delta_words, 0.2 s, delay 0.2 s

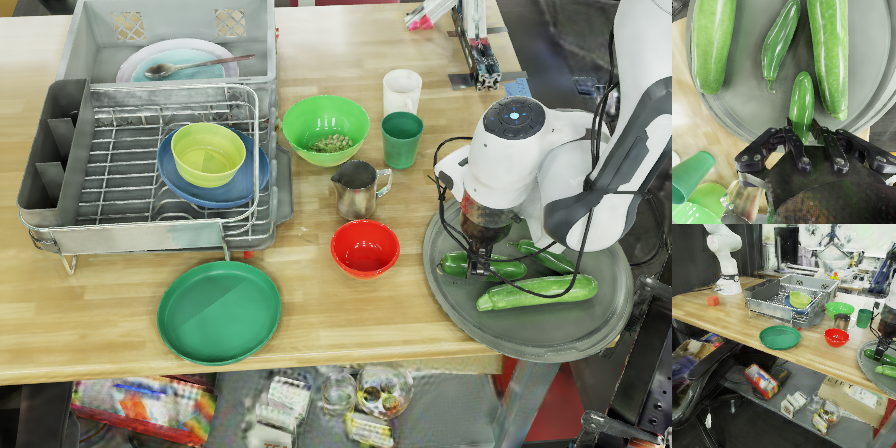R 219 910 685, 4 99 12, -15 13 -98, 36. Camera 941, 0 76 64, 100 0 0

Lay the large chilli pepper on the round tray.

R left 12 down 3 away 8 tipaway 1 close 36
